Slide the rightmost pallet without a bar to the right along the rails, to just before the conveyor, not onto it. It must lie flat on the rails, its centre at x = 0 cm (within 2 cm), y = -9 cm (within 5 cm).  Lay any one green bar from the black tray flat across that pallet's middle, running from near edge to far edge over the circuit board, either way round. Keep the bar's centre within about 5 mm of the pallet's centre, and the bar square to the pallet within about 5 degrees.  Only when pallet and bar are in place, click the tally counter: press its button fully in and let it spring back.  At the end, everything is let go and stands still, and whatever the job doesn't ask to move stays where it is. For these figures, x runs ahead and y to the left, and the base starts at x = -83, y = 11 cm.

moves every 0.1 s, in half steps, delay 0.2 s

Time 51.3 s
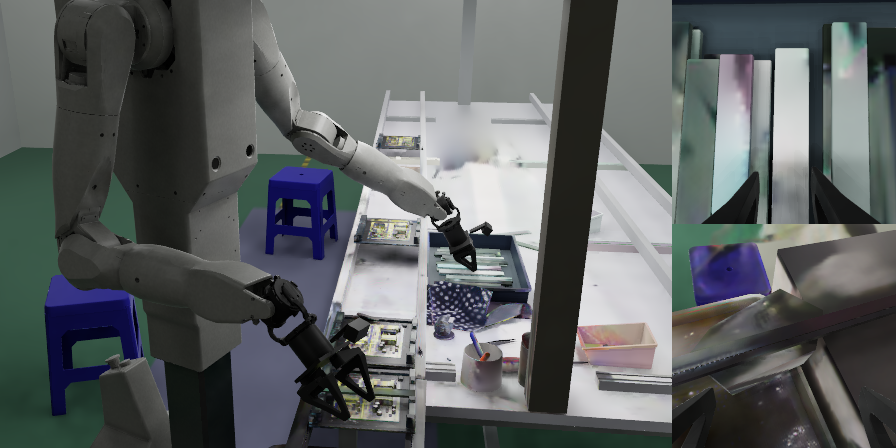C520 R513680514562564454452485414089e387646596 L607728767551586499491504400033e487626751 E523557

L500512496
L504508496
L504504496
L502502496
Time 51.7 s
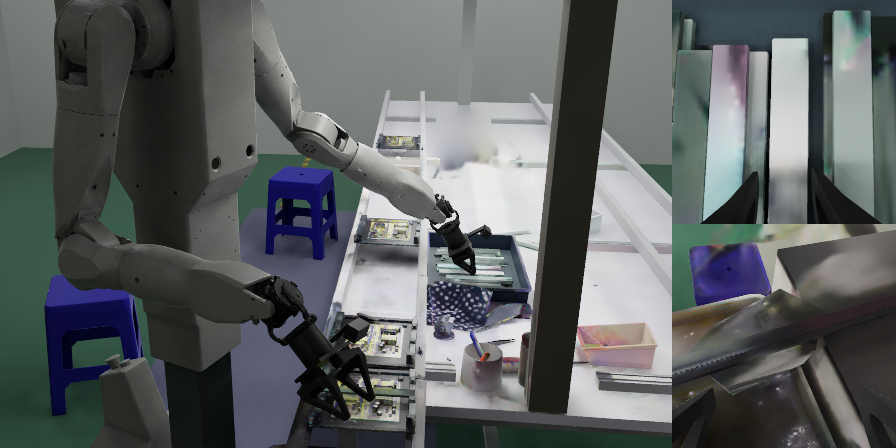C520 R513680514562564454452485414089e387646596 L607730767551586499492504400033e488626749 E523557

L500500496
L500502496
L500502496
hold
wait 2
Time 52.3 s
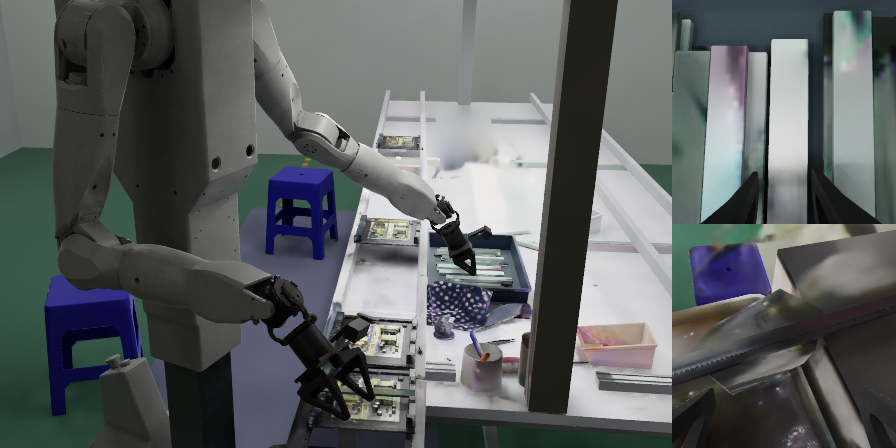C520 R513680514562564454452485414089e387646596 L607730766551586499492504400033e488626749 E523557

hold
L500502498500500500480
L500500498500500500480
L500500498500500500490
L498502498500500500490
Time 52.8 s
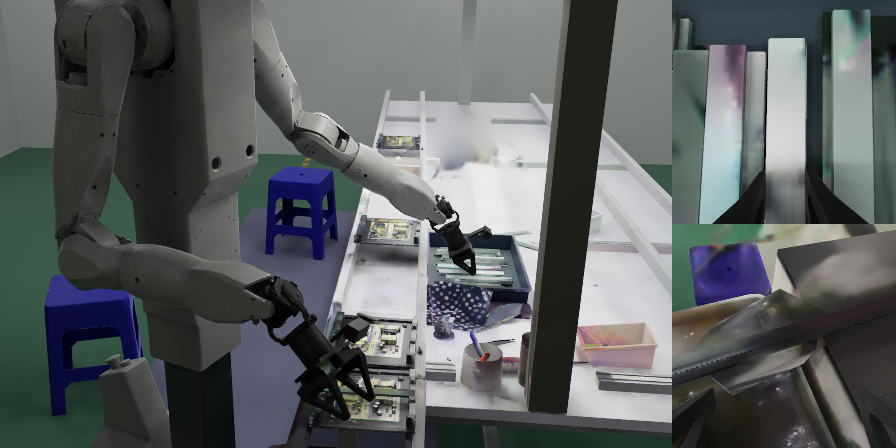C520 R513680514562564454452485414089e387646596 L607730766551586499492504400024e488626749 E523557

L498480498500500500490
L498458496
L496438486
L489434477
L491446475500500496490
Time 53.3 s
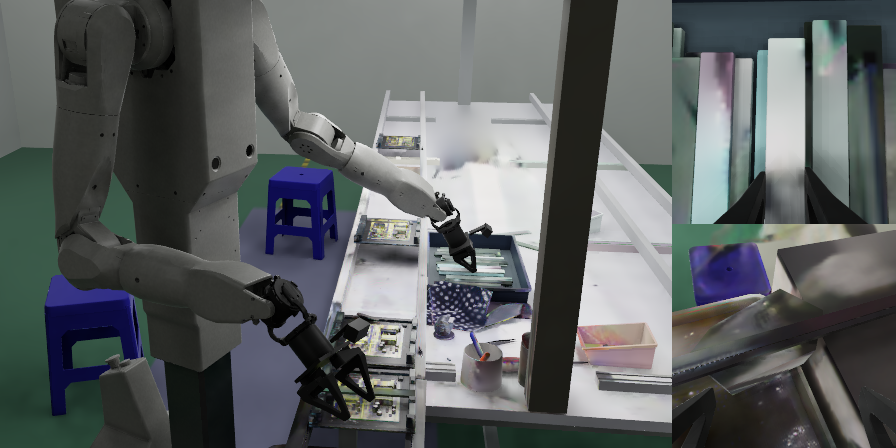C520 R513680514562564454452485414089e387646596 L606726763550587499491503400024e485627751 E523557

L493464479
L493486491
L496496498
hold
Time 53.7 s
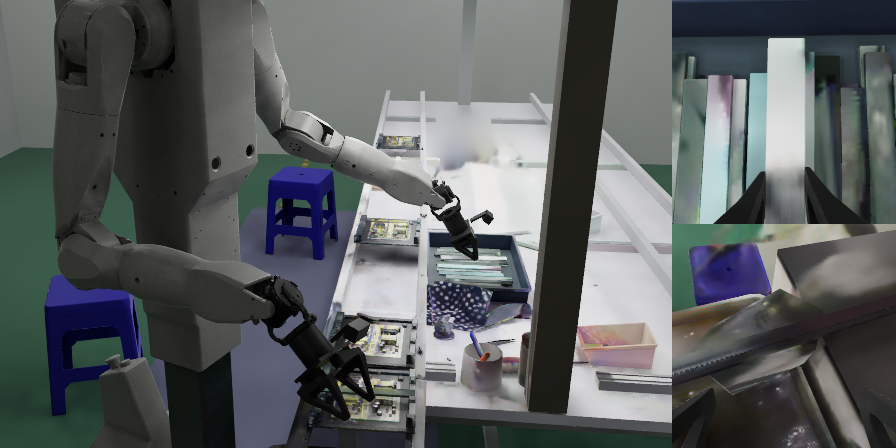C520 R513680514562564454452485414089e387646596 L606716759552585499491504401024e478627756 E523557

hold
hold
L500498502
hold
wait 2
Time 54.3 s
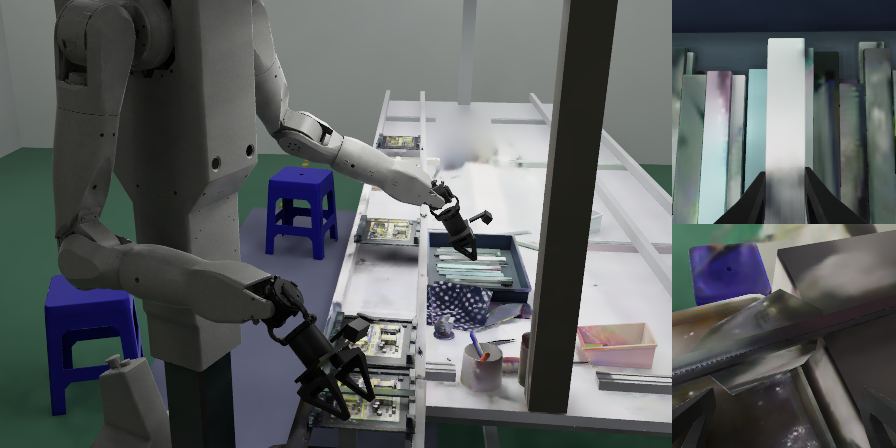C520 R513680514562564454452485414089e387646596 L605716759552586499491504400024e477627756 E523557

hold
L497480494
L495464489500500496490
L484440466499502492490
L470428451499502492490
L446448418
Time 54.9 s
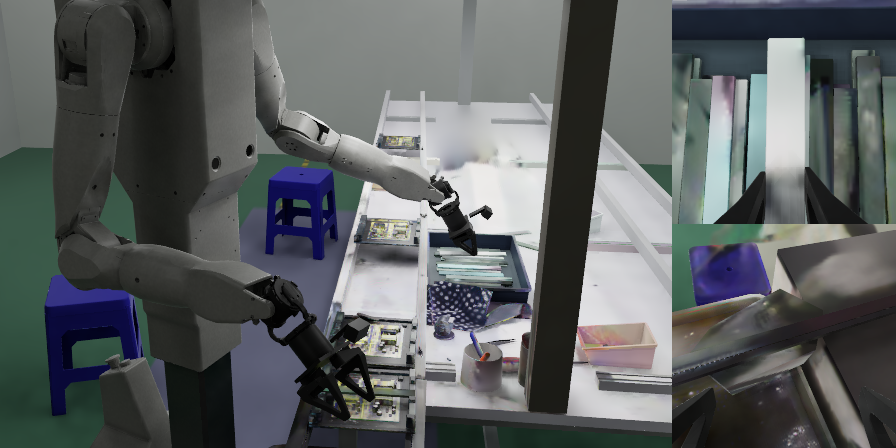C520 R513680514562564454452485414089e387646596 L605710758553585500492505400024e474627757 E523557

L434470401
L424496382
L418506373e432526472
L418508373e436522471
